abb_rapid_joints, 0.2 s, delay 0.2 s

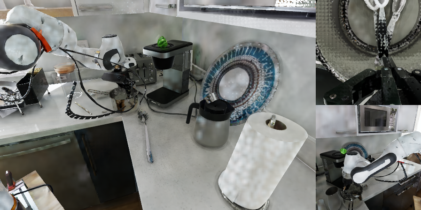R joints 13 24 2 -98 -2 136 1, 700 187 85, 23 5 -97, -25 97 -1, 4. Camera 127 -544 548, 64 56 -52, 64 -77 -3
MoveAbsJ [13.4,24.3,1.9,-97.7,-2.4,136.4,1.0], vmax, fine, tool0;
g_MoveTo 3.7;

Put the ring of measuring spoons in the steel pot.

MoveAbsJ [13.1,25.4,2.0,-97.2,-2.0,137.0,0.8], vmax, fine, tool0;
g_MoveTo 0.4;
